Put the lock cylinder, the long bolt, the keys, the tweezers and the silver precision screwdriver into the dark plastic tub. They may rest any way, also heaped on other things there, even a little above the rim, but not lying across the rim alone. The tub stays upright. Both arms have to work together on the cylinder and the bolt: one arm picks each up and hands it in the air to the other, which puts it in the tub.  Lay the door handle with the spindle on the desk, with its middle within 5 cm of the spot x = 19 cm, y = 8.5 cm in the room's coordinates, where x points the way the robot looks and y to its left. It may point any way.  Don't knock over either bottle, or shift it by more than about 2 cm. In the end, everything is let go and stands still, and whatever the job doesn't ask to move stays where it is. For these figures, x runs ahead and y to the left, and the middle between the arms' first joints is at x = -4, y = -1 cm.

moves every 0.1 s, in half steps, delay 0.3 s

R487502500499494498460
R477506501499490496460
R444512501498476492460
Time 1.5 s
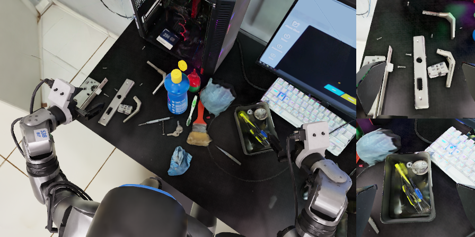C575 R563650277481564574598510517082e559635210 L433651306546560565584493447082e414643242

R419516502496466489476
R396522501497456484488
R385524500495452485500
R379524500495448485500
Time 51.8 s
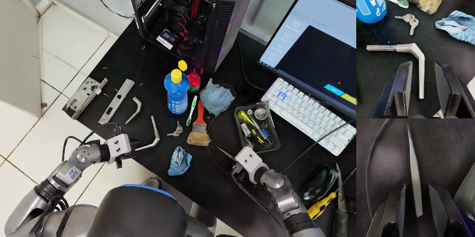C575 R537686262453575546570500571023e562625204 L467672272577559524529502404024e407636224

R501502496497500499489
R501502496497500499493
R501502497497500499493
R501502497498500501493
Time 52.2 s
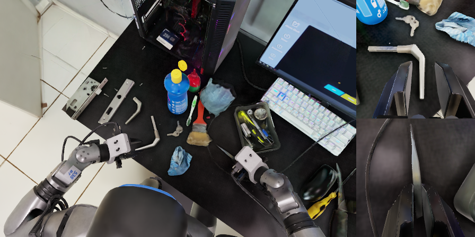C575 R537686263453575546570500572008e562626204 L467671272577559524529502404024e407636224

hold
hold
hold
hold
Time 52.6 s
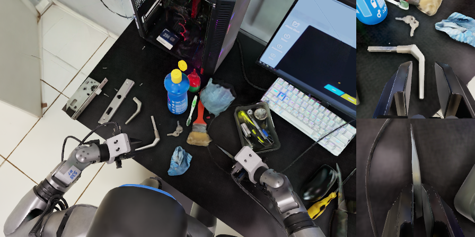C575 R537686263453575546570500572008e562626204 L467671272577559524529502404024e407635224

hold
R504486501
R507472502
R510442512
R507418523506502505493
R511418536508514506493
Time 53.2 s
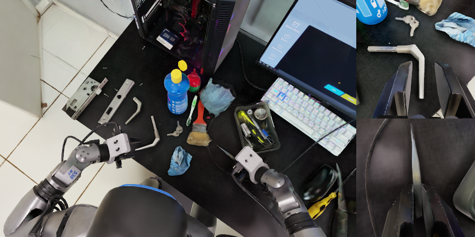C575 R538686262454577545570500571008e562624204 L467671272577559524529502404024e407635224

R516428543507526510493
R526440557504540507493
R537448564499550504493
R532466557494550502493
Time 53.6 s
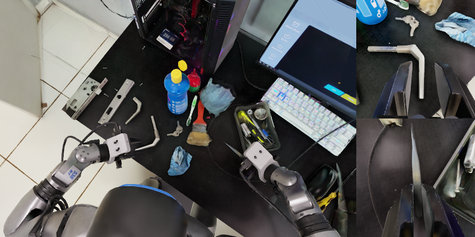C575 R542675264457578546574500568008e563616205 L467671272577559524529502404024e407635224

R529484545489546499493
R522512529489536499493
R515532521489528499493
R510548512494518500493
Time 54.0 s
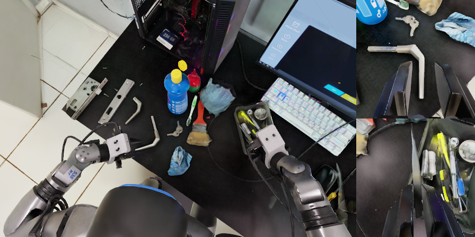C575 R548668274471578555589501545008e564615209 L467671272577559524529502404024e407635224

R504550513500510500493
R505538511
R505522515508500498493
R502506514506498498493
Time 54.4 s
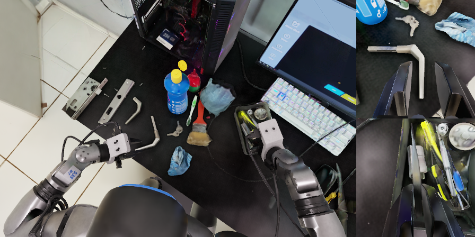C575 R550675276480583553595504530008e563621213 L467671272577559524529502404024e407635224

R498496513506498500493
R499492511504500499514
R497492509506500500514
R497492509506498500510
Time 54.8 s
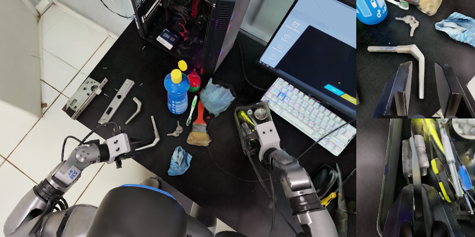C575 R551680276481583553596503529008e563625213 L467671272577559524529502404024e407635224

R494488514507498502500
R496488514506498500500
R499492509
hold
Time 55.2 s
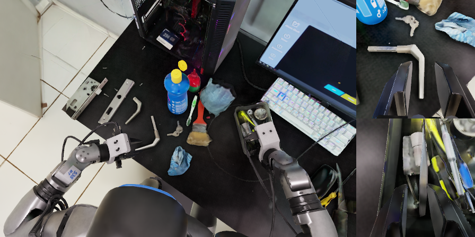C575 R551680276481583553596503529020e563625213 L467671272577559524529502404024e407635224

hold
hold
hold
hold
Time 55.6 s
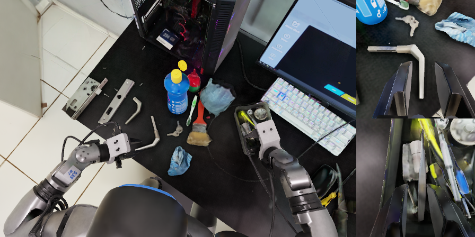C575 R551679278481582555596502529020e563625214 L467671272577559524529502404024e407635224

hold
hold
hold
hold
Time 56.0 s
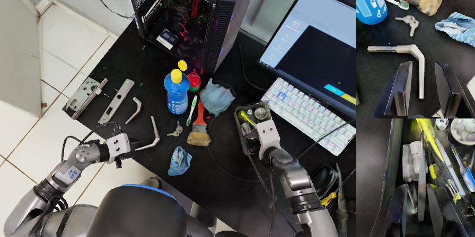C575 R551679278481582555596502529020e563625214 L467671272577559524529502404024e407635224

R499486498
R501474496
R500448492
R496430489498498501500
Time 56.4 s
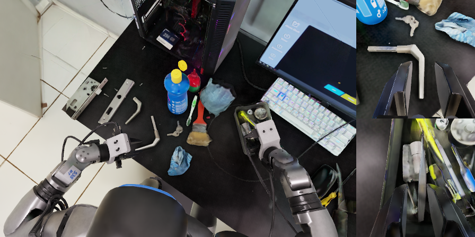C575 R551679278481581555596502529020e563624213 L467671272577559524529502404024e407635224

R479438492498486501518
R465456496497476499518
R442482503495460497510
R434500504493450492500
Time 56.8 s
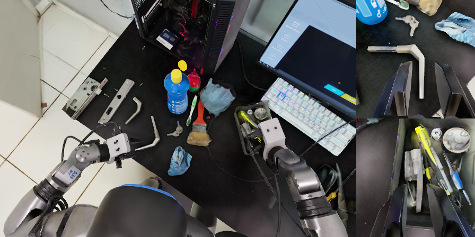C575 R551671277482582555595501530020e564619212 L467671272577559524529502404024e407635224

R430512503492444488500
R428520497489440487500
R429518499491440486500
R427520502491440486500
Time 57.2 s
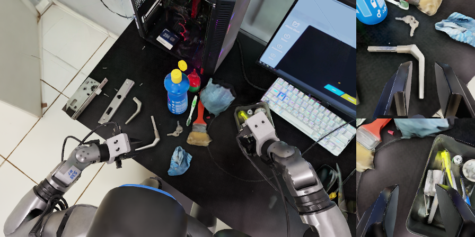C575 R540665279469582549584499554037e564617218 L467671272577559524529502404024e407635224

R428518504493440485500
R430518505493440485500
R432518504493440485500
R428516506494438487500
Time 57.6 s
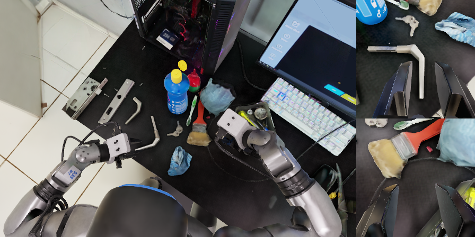C575 R525666281458585532557497582037e561620228 L467671272577559524529502404024e407635224

R429516508494440487500
R432514511496440487500
R435514512496442487500
R441512512498446488500
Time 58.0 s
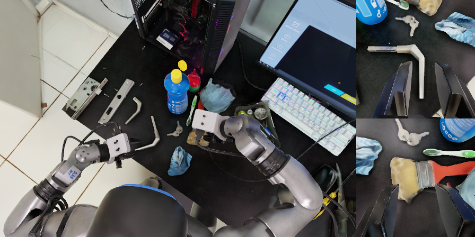C575 R513667282454588515526497597037e556621239 L467671272577559524529502404024e407635224

R450518509499456490500
R464524511499466490500
R480526508500482494500
R492522509501492496500
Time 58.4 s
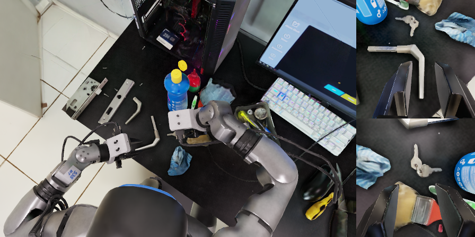C575 R498670284458590495485499599037e544621251 L467671272577559524529502404024e407635224

R500512506
R497506503
hold
hold
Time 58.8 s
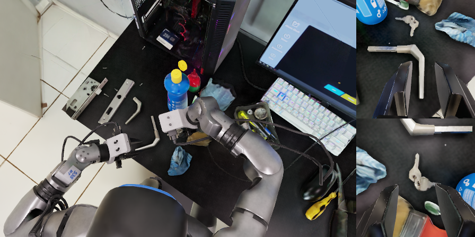C575 R494674284461591489474501596037e539623255 L467671272577559524529502404024e407635224

hold
hold
R501498504
R499496504
R499496503
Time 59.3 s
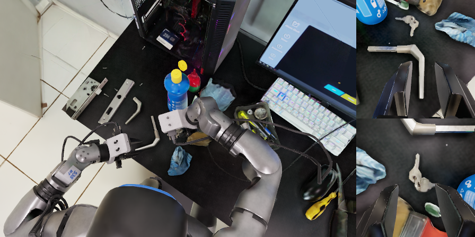C575 R493675284461591488473501596037e538623255 L467671272577559524529502404024e407635224

hold
hold
hold
R495518497501498502500
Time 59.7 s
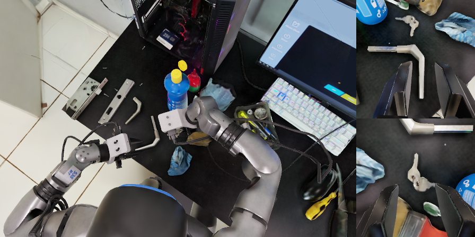C575 R493674285462592489473501596037e538623255 L467671272577559524529502404024e407635224

R490534495
R491532497
R495530497501498502500
R495530497
R494530495
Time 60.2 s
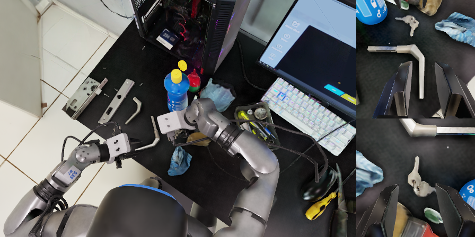C575 R492677284461591489472500596037e537624255 L467671272577559524529502404024e407635224

R497524497
R499522498
R499522496
R499522496
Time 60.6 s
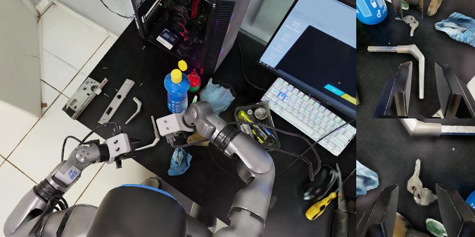C575 R491682284460591489472499596037e536627254 L467671272577559524529502404024e407635224

R499516496
R499514498
R499512498
R501510496
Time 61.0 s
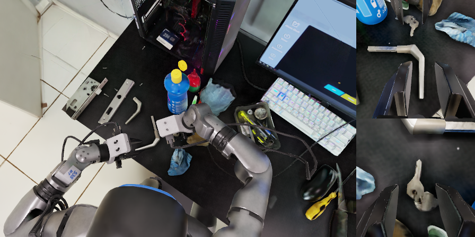C575 R490685284460591489472499596037e535629254 L467671272577559524529502404024e407635224

R501508496
R501506496500500500462
R501506496500500500462
R501504496500500500476
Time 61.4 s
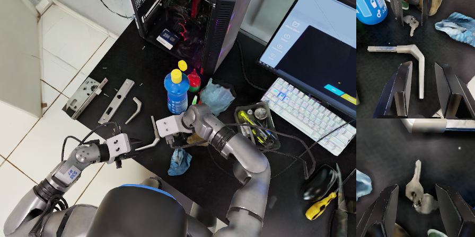C575 R490686284460591489472499596037e534629254 L467671272577559524529502404024e407635224

R503504497500500500483
R503504497498500501483
R503504497498500501483
R501504497
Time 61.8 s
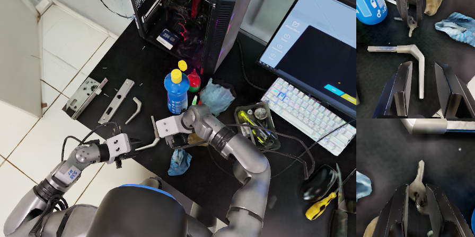C575 R490686284460591490471498596017e534630254 L467671272577559524529502404024e407635224

R502504499
R504504499
R502504499
hold
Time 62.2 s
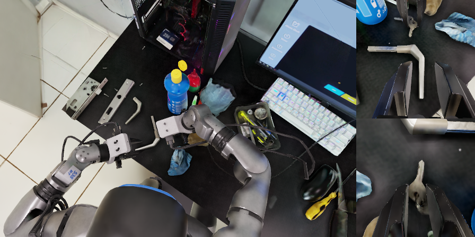C575 R490686284459591489471498596017e534630254 L467671272577559524529502404024e407635224

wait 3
R501502497
R501502497
hold
R501504497
R501504497
R501490491
R501478483
R501454468
R495432464501502502490
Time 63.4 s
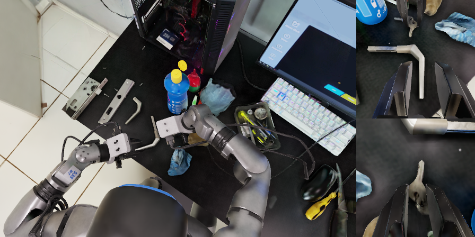C575 R490686284459591489471498596017e534630254 L467671272577559524529502404024e407635224

R509430470502512506490
R526438482500522506490
R555448493499536509490
R568452497499544509490
